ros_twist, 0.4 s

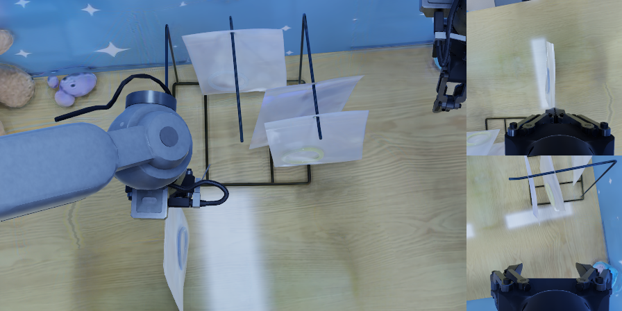R 503 -396 357, 0 1 -100, 98 -21 0, 88. L 398 14 277, 1 0 -100, 14 99 0, 2. Camera 100 -44 1328, 32 -5 -95, -14 -99 0

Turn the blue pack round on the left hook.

right_twist: {linear: {x: 0.000, y: 0.000, z: 0.000}, angular: {x: 0.00, y: 0.00, z: 0.00}}
right_gripper: {position: 0.089}
left_twist: {linear: {x: -0.002, y: -0.005, z: 0.001}, angular: {x: -0.03, y: -0.02, z: -1.93}}
left_gripper: {position: 0.000}
